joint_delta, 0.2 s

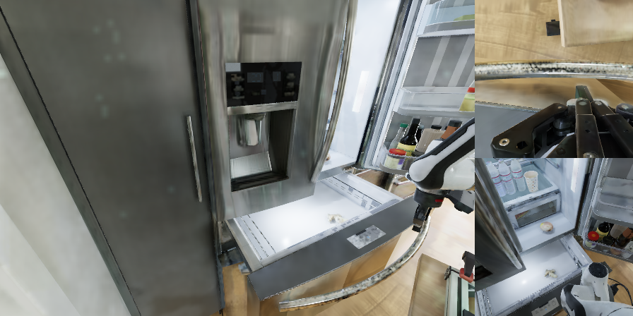R joints -55 -2 -1 -160 -2 152 -49, 194 -299 199, -7 6 -100, 10 99 6, 0. Camera 278 554 768, 65 -62 -43, -70 -72 -2

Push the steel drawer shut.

R519533510530562529488500
